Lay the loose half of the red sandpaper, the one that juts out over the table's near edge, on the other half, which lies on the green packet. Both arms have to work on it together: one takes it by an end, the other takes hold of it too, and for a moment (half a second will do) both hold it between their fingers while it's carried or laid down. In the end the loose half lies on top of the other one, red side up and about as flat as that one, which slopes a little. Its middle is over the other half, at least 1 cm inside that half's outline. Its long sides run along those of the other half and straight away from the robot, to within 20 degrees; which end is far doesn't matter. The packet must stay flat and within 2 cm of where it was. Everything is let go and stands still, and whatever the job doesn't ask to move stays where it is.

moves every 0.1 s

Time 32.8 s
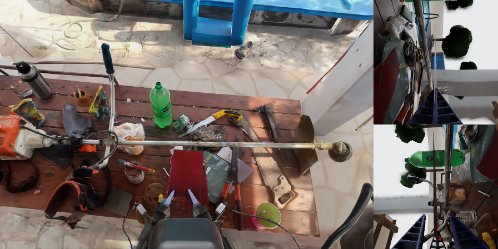C560 R507776325462500593500600500038e577749215 L491776326538500593499400501002e432752207

L506500503
L506500503
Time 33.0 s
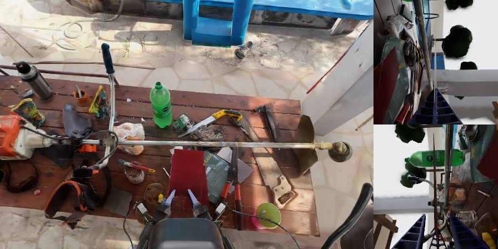C560 R507776325462500593500600500038e577749215 L492776327538500593499400501002e433753208

L506500502e499503506
L504500501e497502505
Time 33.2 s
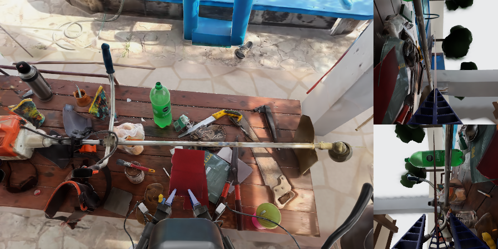C560 R507776325462500593500600500038e577749215 L493776327538500593499400501002e433753208

L503500500
hold
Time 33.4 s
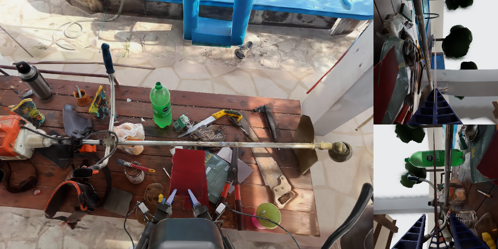C560 R507776325462500593500600500038e577749215 L493776327538500593499400501002e432753209

hold
hold
R500500500500500500463
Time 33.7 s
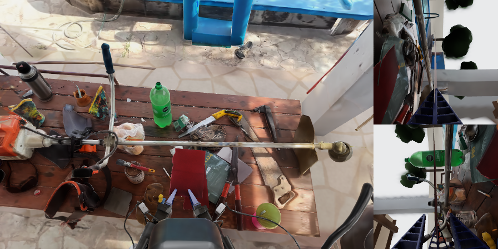C560 R507776325462500593500600500031e577749215 L493776327538500592499400501002e432753209

R500500500500500500463
R500500500500500500478
